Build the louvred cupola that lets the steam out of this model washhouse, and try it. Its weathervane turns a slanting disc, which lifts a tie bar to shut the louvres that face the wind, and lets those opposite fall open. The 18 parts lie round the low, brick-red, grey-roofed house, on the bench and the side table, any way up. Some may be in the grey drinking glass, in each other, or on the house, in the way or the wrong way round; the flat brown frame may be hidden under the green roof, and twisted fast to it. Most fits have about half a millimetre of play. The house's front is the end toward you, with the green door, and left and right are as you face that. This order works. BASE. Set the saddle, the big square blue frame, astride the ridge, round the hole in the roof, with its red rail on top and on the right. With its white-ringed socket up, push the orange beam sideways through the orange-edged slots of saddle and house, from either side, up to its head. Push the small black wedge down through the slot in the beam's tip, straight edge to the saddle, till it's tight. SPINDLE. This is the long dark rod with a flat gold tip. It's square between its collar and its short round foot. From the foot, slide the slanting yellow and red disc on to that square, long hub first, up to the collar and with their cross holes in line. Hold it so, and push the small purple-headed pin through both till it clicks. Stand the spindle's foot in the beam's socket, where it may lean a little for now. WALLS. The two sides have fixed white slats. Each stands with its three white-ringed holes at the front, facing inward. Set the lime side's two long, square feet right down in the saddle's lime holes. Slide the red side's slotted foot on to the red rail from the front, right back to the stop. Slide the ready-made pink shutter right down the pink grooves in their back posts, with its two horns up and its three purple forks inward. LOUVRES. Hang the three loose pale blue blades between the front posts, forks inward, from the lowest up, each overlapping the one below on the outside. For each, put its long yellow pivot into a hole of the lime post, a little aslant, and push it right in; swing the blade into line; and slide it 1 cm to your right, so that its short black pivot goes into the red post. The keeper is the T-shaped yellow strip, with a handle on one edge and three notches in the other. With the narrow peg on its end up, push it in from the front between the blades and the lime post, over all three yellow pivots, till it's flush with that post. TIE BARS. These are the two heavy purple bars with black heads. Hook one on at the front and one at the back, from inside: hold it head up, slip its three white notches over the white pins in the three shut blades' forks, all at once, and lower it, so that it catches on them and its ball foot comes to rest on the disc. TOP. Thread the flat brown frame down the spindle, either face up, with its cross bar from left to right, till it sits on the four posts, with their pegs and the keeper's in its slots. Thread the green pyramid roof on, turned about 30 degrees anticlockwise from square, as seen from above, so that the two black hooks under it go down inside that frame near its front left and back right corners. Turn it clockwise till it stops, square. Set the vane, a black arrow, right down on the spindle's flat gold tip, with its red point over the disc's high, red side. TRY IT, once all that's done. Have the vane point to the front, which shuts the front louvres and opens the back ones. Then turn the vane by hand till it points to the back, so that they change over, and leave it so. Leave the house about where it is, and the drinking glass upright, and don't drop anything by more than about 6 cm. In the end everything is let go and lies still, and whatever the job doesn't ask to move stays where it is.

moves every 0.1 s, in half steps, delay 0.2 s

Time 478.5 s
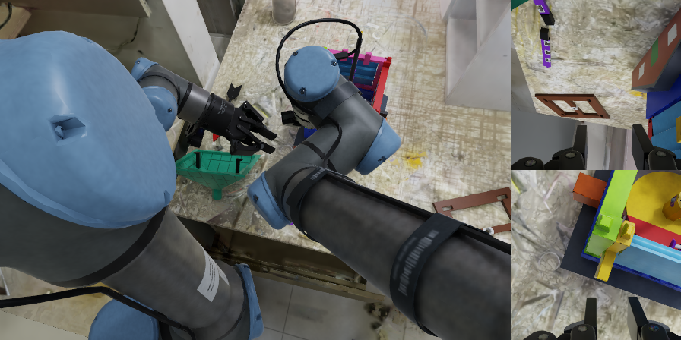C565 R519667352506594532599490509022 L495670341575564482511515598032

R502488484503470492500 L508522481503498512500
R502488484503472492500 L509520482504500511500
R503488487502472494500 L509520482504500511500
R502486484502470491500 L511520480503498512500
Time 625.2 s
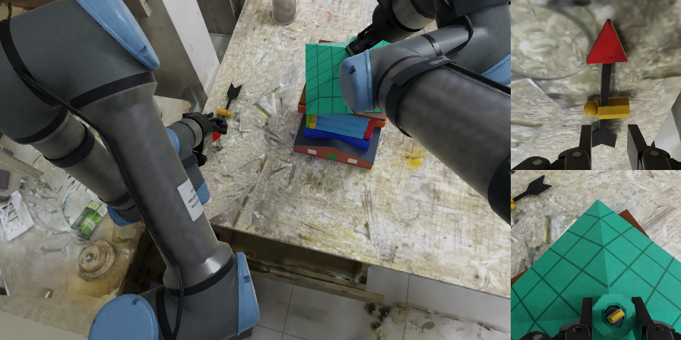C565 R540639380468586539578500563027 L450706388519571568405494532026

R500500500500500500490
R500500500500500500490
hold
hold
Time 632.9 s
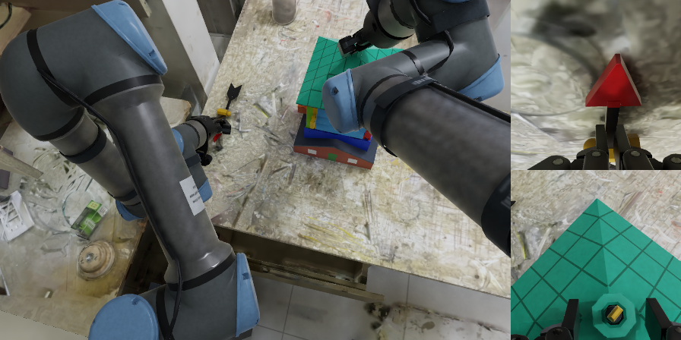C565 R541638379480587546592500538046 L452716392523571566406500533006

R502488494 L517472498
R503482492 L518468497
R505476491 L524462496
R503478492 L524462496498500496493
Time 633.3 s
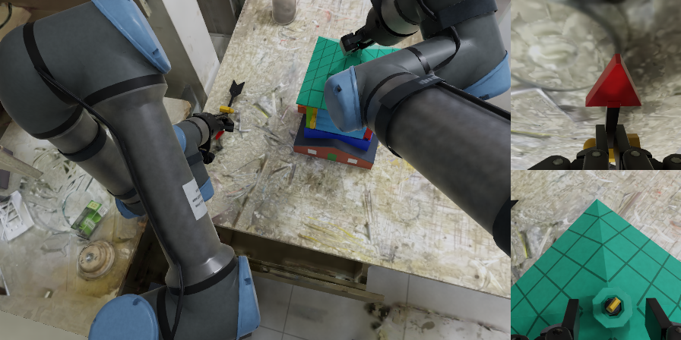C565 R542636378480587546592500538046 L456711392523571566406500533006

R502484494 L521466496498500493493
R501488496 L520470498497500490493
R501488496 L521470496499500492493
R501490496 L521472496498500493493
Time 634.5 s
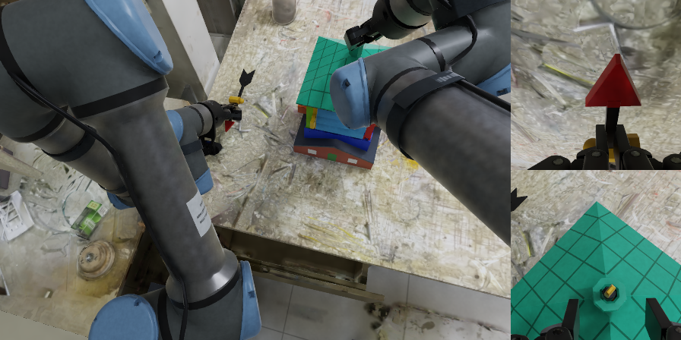C565 R543630376481586546592500538046 L466696389534571562407515533006

R501492498 L518476497496500492493
R500494497499502502500 L517474498497500490493
R500494497497504500500 L518474497497500490493
R500492500 L519470495497500490493
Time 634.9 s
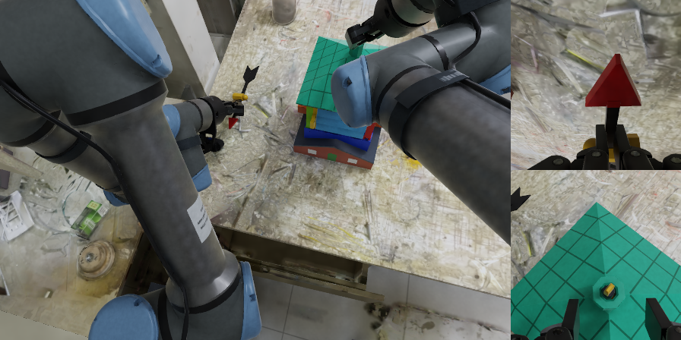C565 R543629375481587546592500538046 L469692389537570561408521532006

R500492500 L519470495497502490493
R497492500498502499500 L520470498497500490493
R498494499497504500500 L520470498496500489493
R498492499 L520470498496500489493
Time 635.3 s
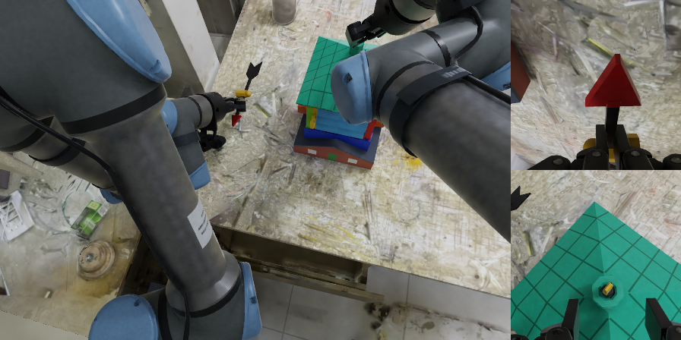C565 R543628375482587545593501536046 L473687388542568560409527532006

R500494500 L518474497497502490493
R500492500497502500500 L517474498498500493493
R500494500497504500500 L518474497496500492493
R500494500 L519470495497500490493
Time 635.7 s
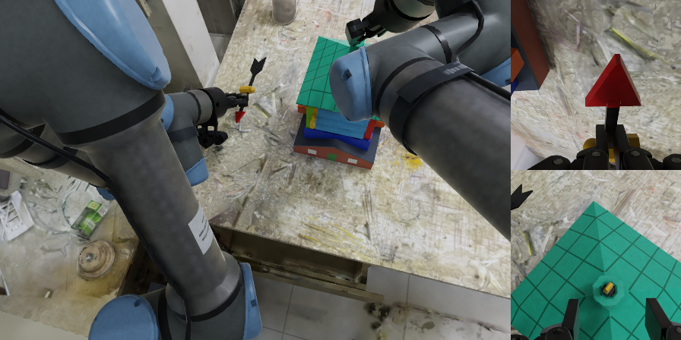C565 R543626375482588544594502535046 L476683387546567558411533532006

R500494500498504499500 L519470495496502489493
R497494500497504500500 L518470497497500490493
R497492500 L518468499497500490493
R497494500497504500500 L520470498497500490493
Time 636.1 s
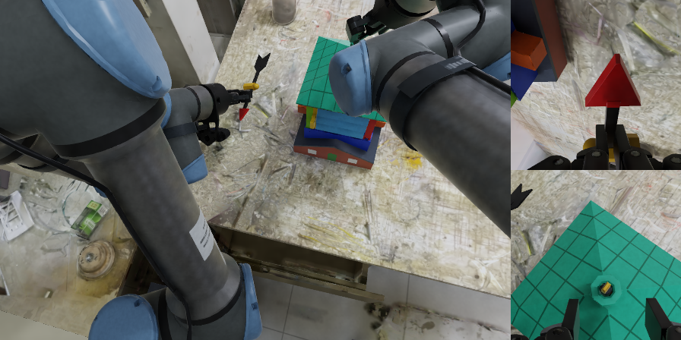C565 R543626375484589543595502532046 L479678386550566556413540531006

R500496500 L518474497497500490493
R499494502496504499500 L517474498497500490493
R497494500496504499500 L517472498497500490493
R499494502496506499500 L518468497496502492493
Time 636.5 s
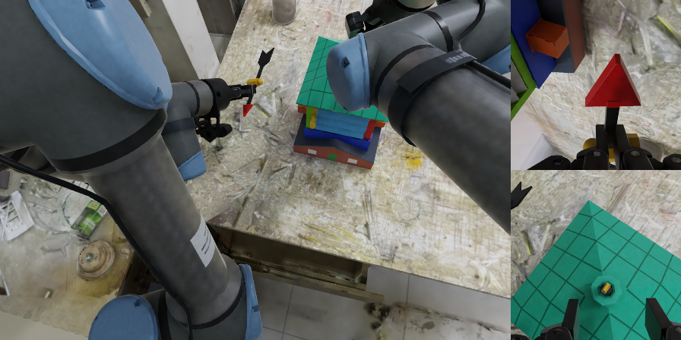C565 R543625375484589542595503530046 L482673386554564555416545530006

R497498500497506500500 L520468498497500490493
R498496503497506500500 L520468498497500490493
R496496502494504501500 L520470498497500490493
R498496503494504501500 L518470497497502490493
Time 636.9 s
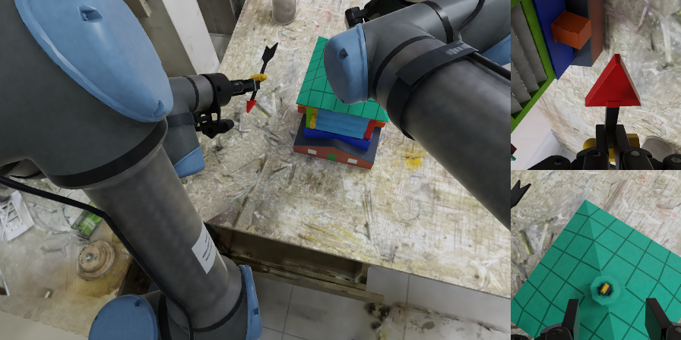C565 R543623375486590541597503526046 L486668385558562553419551529006

R497498500496504499500 L517474498497500490493
R500498500497506500500 L517472498497500490493
R499496502496506499500 L517472498496500492493
R499494502496504499500 L521468496497502490493
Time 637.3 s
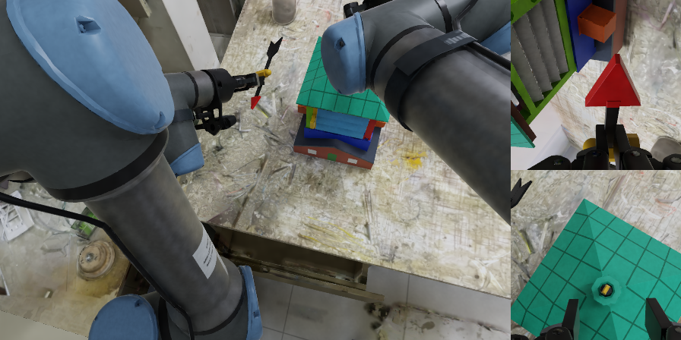C565 R543623375487591539597504523046 L489664384561560552422556528006

R499496502496504499500 L521470496497500490493
R497498500496504499500 L520468498497500490493
R496496502494506501500 L518470497497500490493
R498496503494506501500 L518468497497502490493
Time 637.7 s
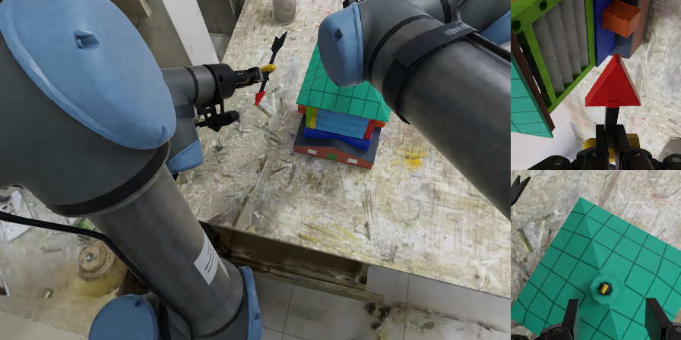C565 R543622376489592537598504520046 L492659384565557550425561527006

R498496503497506500500 L518474497497500490493
R499498502497504500500 L518472497496500492493
R499498502496504499500 L518472497497500490493
R497496500496504499500 L520468498497502490493
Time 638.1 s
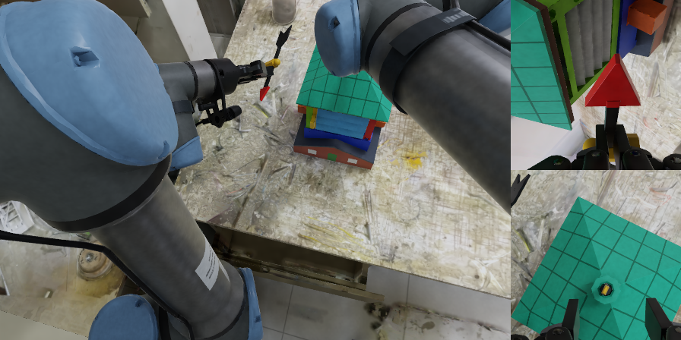C565 R543621376490593535599505516046 L495654383568554549429566525006

R499496502496506499500 L520470498496500489493
R497496500497506500500 L520470498496500489493
R498496503494506501500 L519470495496500489493
R496498502494506501500 L521470496497502490493
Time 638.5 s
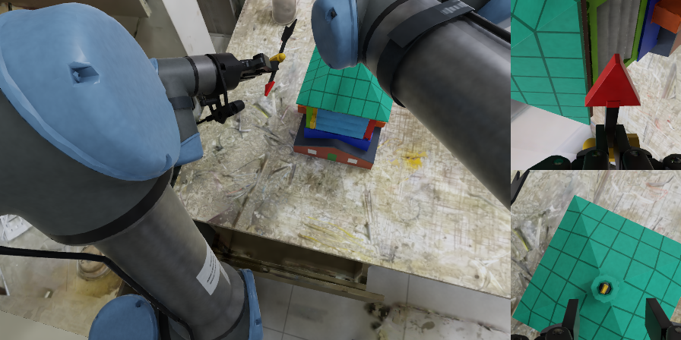C565 R543620376491594533599505513046 L498649382572551548434571524006

R498496503 L518472497496500492493
R499496502497504500500 L518474497497500490493
R499496502496504499500 L518472497497500490493
R499498502496506499500 L521470496499502489493
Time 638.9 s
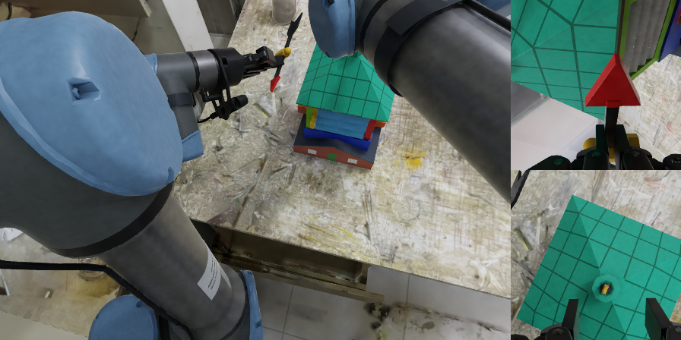C565 R543619376492595531599505510046 L502644381574548546438575522006

R499498502496506499500 L522470497496502489493
R496496502496506499500 L521470496496500489493
R496496502494506501500 L521470496496500489493
R496496502494504501500 L521470496497500490493
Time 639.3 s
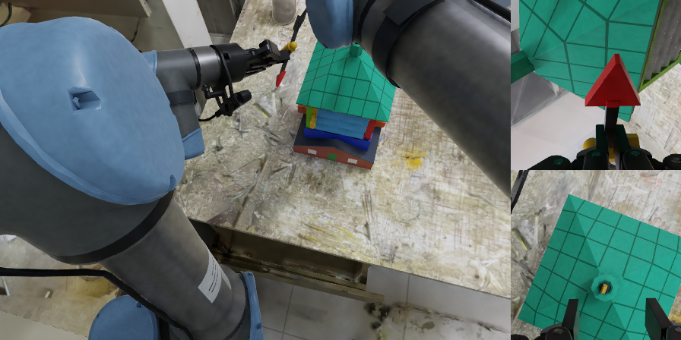C565 R543618377493596528600505506046 L505640381578544545443580521006

L518476497497502490493
R499498502497504500500 L518476497497500490493
R499498502496506499500 L519476495497500490493
R499496502496508499500 L524474496496500489493
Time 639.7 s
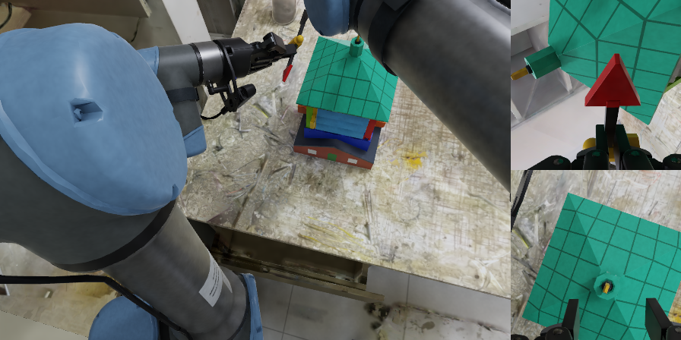C565 R542617377494596526600506503046 L509635380581540544448583519006

R499496502496506499500 L524474496497502488493
R499496502496506499500 L524474496496502486493
R498494503494506501500 L522474495494500488493
R499496502494506501500 L521478496496500489493
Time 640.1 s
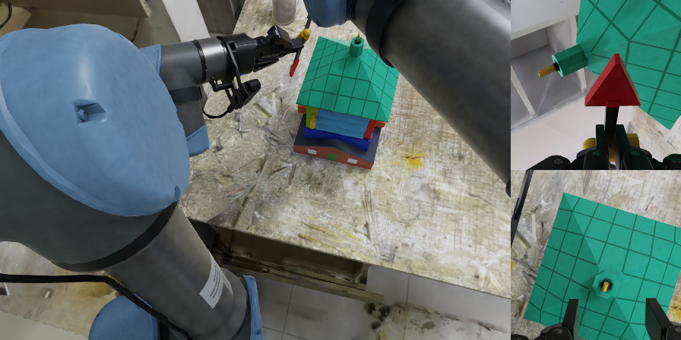C565 R542616377495597523600505499046 L513631379584535542455588517006

R497496500494506501500 L521478496496500489493
R499496502494506498500 L524478496497502488493
R498494503493508499500 L525476494496500486493
R498494503493508499500 L527478496496500486493
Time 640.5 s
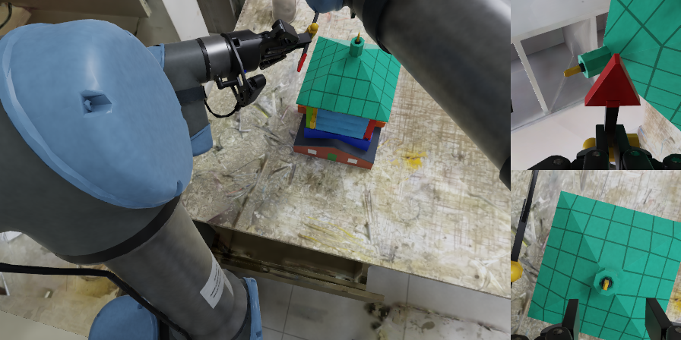C565 R542615377496598520600505494046 L516627378586530541461591514006

R498494503494508501500 L527478496494500488493
R500496503497506500500 L519484495497502490493
R499496502494508501500 L519486495496502489493
R499494502493508499500 L522486495496502486493
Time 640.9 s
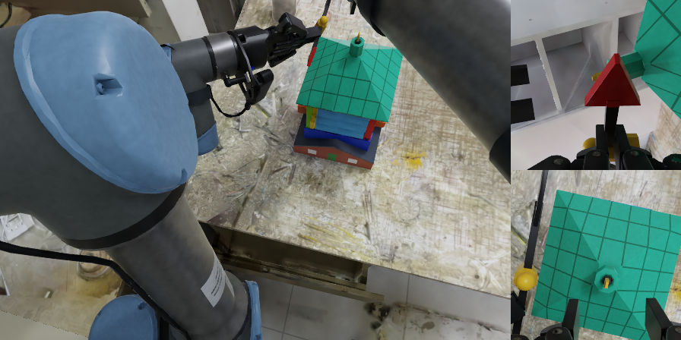C565 R542613378497598517599505489046 L521623377588525541468594512006

R498492503490510500500 L529484495494500485493
R500494503493510499500 L528484494494500485493
R499494502493510499500 L528488494494500485493
R499492502493510499500 L525490494496502486493
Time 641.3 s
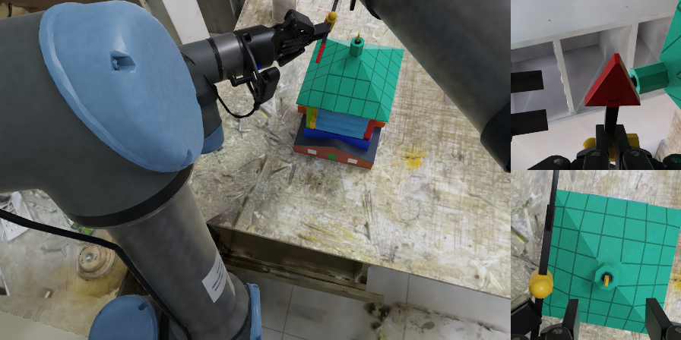C565 R542612378498599512599504483046 L525620376590518540477597509006

R498492503493510499500 L525492494496502489493
R498494503493510499500 L522492495496502489493
R500496503494508501500 L518494497496500492493
R500496503494506501500 L515498497496500492493
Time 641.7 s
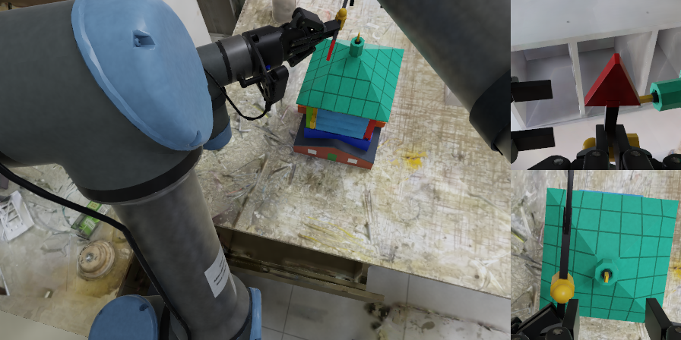C565 R542610378499600508597503477046 L530618375591512539484599506006

R499498502494504501500 L515500497496500492493
R499498502 L515502497496500492493
R499498502497504500500 L514502496498500493493
L512500497498500493493
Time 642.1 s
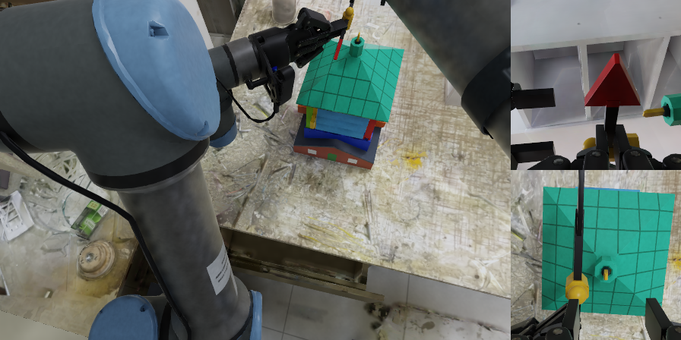C565 R541609378499600505597502474046 L532618375592508539490599504006

R499500502497504500500 L511500499498502493493
R499500502 L511500499
R499500502497504500500 L510502497498500496493
R500498500 L508502496
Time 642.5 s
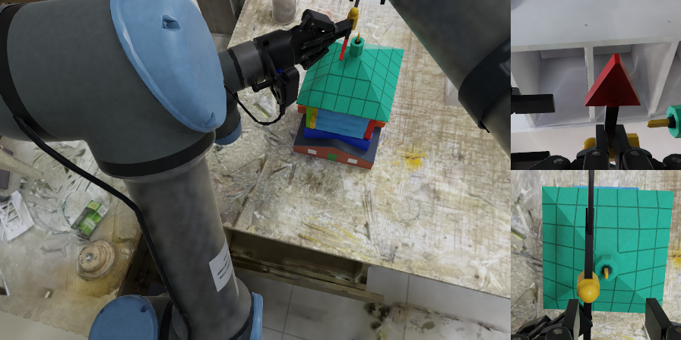C565 R541609379499600504596502472046 L534618375592505538493600503006

R500498500497504500500 L507502498498500496493
L507500498
R499498502497502500500 L506502499498502496493
R499498502498502499500 L506502499
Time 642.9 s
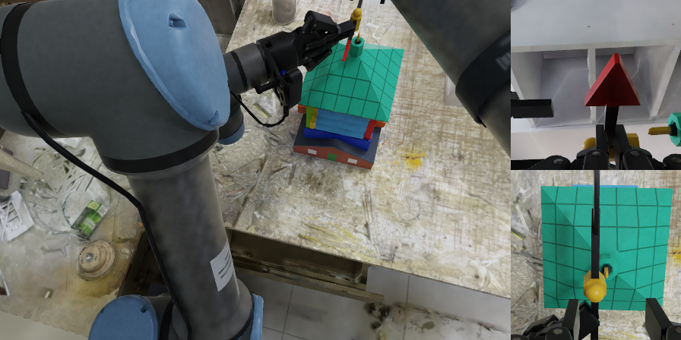C565 R541608379499600503596502470046 L536619374592504538495600502006

R499496502498504499500 L506502499498500496493
L507500498
R497498500497502500500 L507502498500500497493
R497498500 L507502498
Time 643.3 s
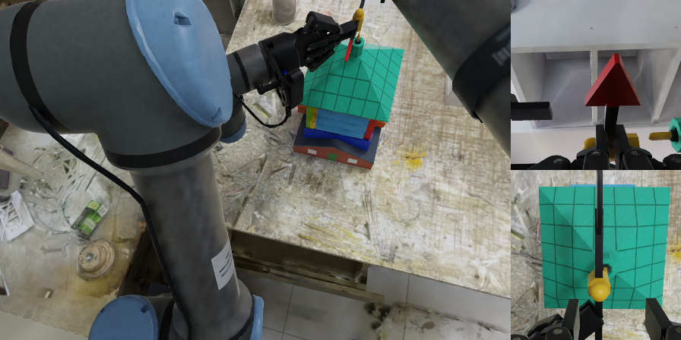C565 R542608379499600503595501469046 L536619374592502538497600501006

R497498500497502500500 L506502499500500497493
R500496500 L506500499498500496493
R500496500497504500500 L506502499
L506502499
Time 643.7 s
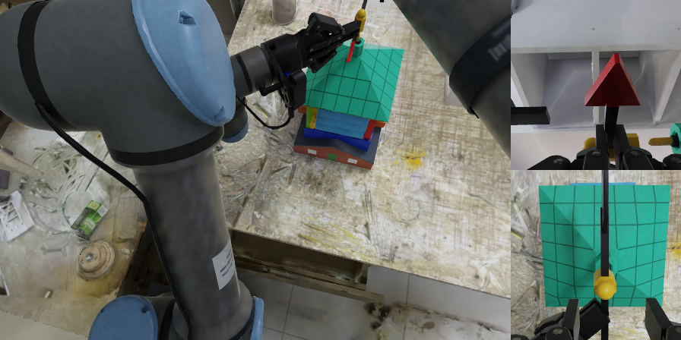C565 R541608379499600501595501468046 L537619374592501538499600501006

L503502500
hold
hold
hold
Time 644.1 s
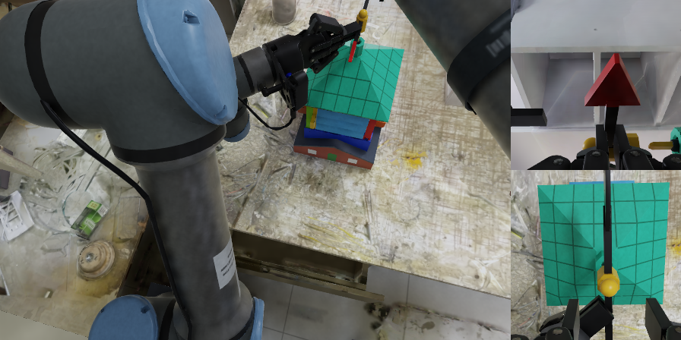C565 R541607379499600500594501467046 L538619374592500538500600500006

L501502498
L501504498
L501506498500500497493
L500506500
L500506500
L500504500
L500504500
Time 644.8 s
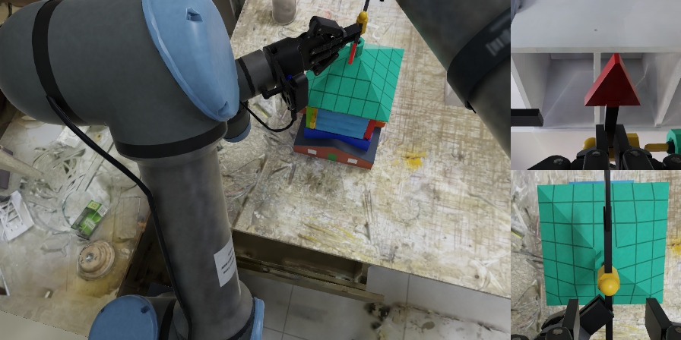C565 R541607379499600500594501467046 L538620374593499538501600500006

L500504500
L500506500
L500506500
L500506500
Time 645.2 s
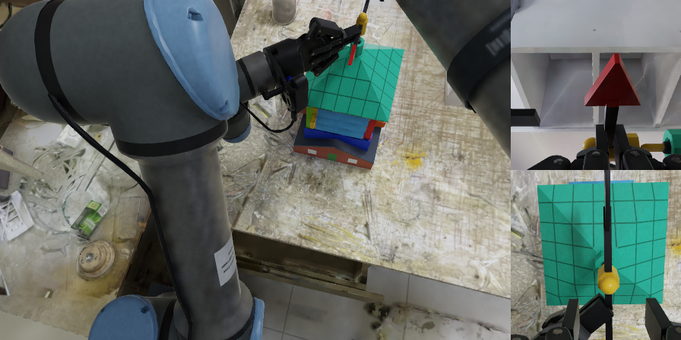C565 R541607379499600500594501467046 L538621374593499538501600500006

L500506500
L500506500
L500506500
L500506500
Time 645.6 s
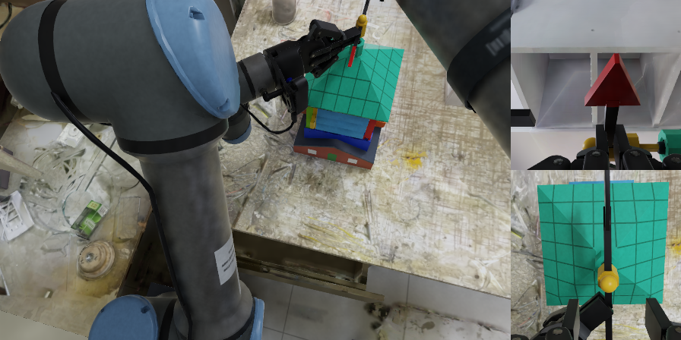C565 R541607379499600500594501467046 L538622373593499538501600500006

L500506500
L500506500
L499504502
L499504502
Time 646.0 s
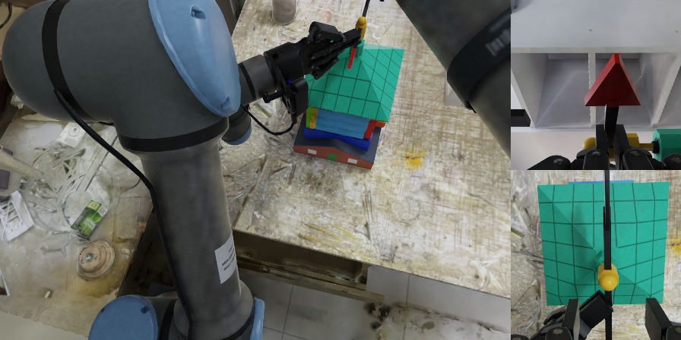C565 R541607379499600500594501467046 L538623373592499538501600500006

L500504500
L500506500
L500506500
L500506500
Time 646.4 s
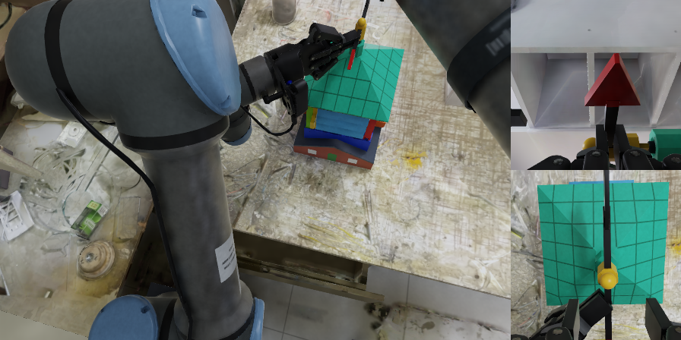C565 R541607379499600500594501467046 L538624374593499538501600500006

L500506500
L500506500
L500506500
L500504500
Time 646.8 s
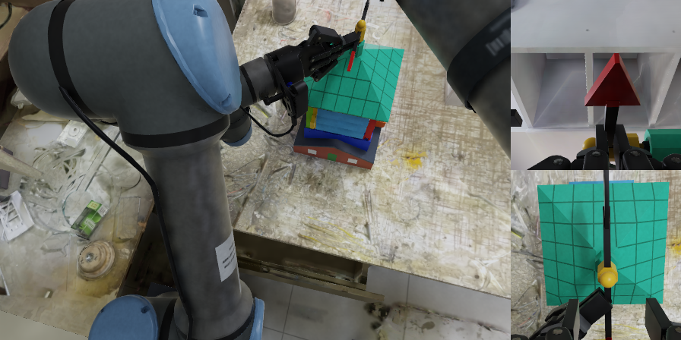C565 R541607379499600500594501467046 L538625373593499538501600500006

L500504500
L500504500
hold
L499504502
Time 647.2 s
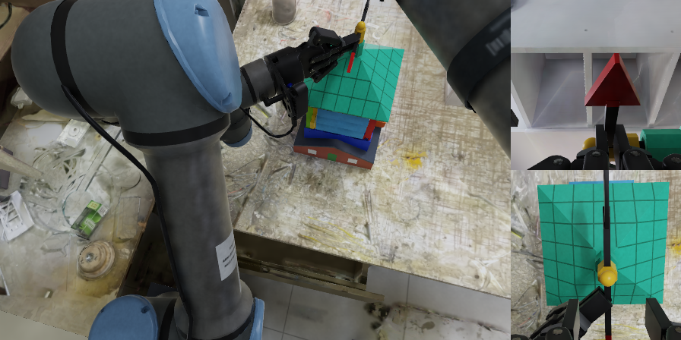C565 R541607379499600500594501467046 L538626373592499538501600500006

L499504502
L500500500
hold
hold
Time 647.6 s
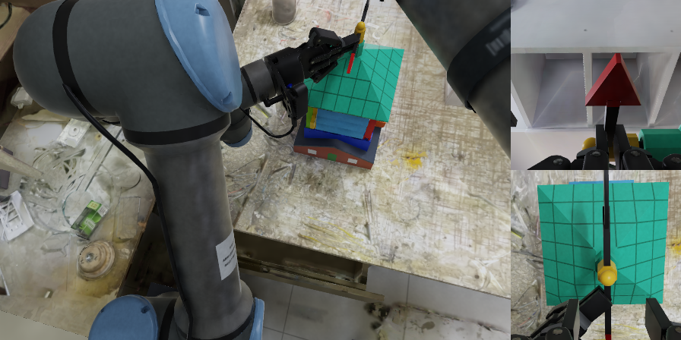C565 R541607379499600500594501467046 L538626374592499538501600500006

hold
L500498500500500500515
L500498500500500500515
L500498500500500500515
L500498500500500500507
hold
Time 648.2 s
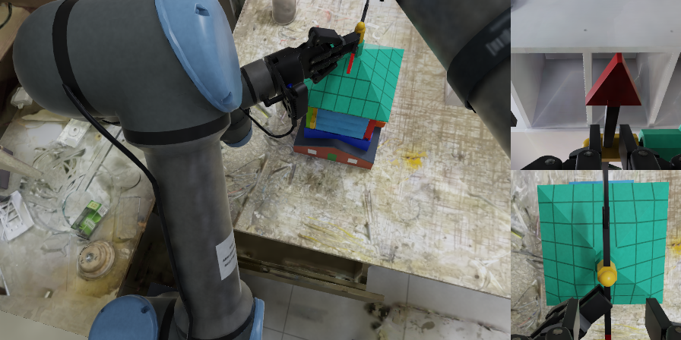C565 R541607379499600500594501467046 L538626374592499538501600500021

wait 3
R500508500 L490500497
R500516500 L481500492
R500520500 L470500489
R500516500 L470500486
R500512500 L470500489
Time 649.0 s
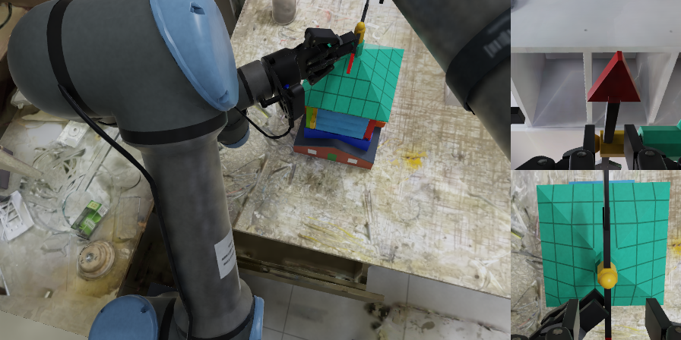C565 R541609379499600500594501467046 L535626372593499538501600500021

R500512500 L473504489
R501512498 L474508487500498503500
R501512498 L474512484499498504500
R501510498 L479510488
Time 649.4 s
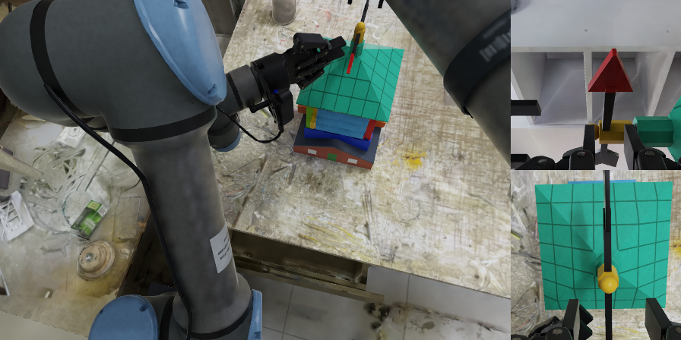C565 R541611379499600500594501467046 L530627370592499538501600500021

R500506500501500498495 L480512489496498505500
R500506500501500498495 L482516488497496508500
R500506500501500498495 L480522484497494508500
R498506499 L478522485497496508500
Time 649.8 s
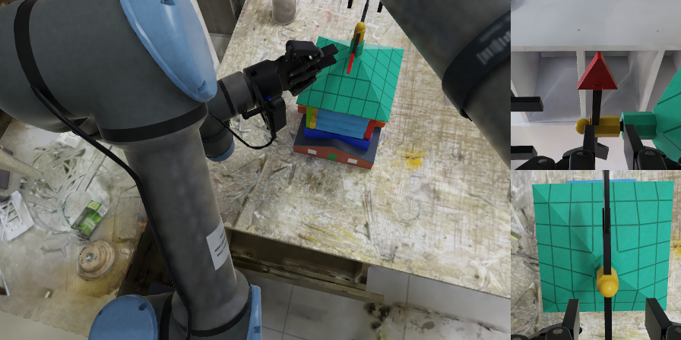C565 R541613379500600500594500467042 L527629368592504540497600498021

R498506499 L478522485497496508500
L485514490498498506500
R498502499 L487514490499496504500
R497502498 L485518490498496506500
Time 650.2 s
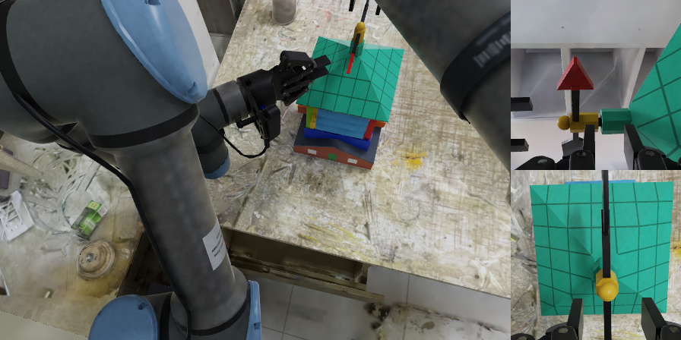C565 R541615379500600500594500467041 L523633365591509542492600496021

R497504498 L481522485497494508500
R498504499 L478522485497496508500
R498504499 L478522485497496508500
R498504499 L480522487497496508500
